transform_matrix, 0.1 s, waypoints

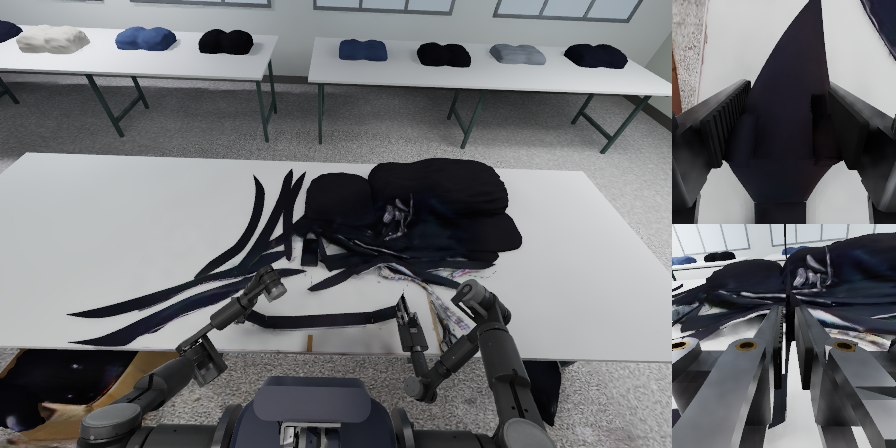R 522 -308 124, 99 8 -13, 7 -99 -9, 8. L 471 339 76, -4 44 -90, 100 8 -1, 48. Camera -53 -17 1211, 67 -1 -74, 1 -100 3
right matrix: 0.135 0.068 0.989 0.522 -0.080 -0.994 0.079 -0.308 0.988 -0.090 -0.129 0.124; gripper: 0.008
left matrix: -0.065 0.997 -0.038 0.471 0.894 0.075 0.442 0.339 0.443 -0.005 -0.896 0.076; gripper: 0.048

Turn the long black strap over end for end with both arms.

right matrix: 0.149 0.071 0.986 0.520 -0.175 -0.980 0.097 -0.322 0.973 -0.187 -0.134 0.112; gripper: 0.002
left matrix: -0.066 0.997 -0.037 0.470 0.888 0.075 0.453 0.340 0.455 -0.003 -0.891 0.074; gripper: 0.043
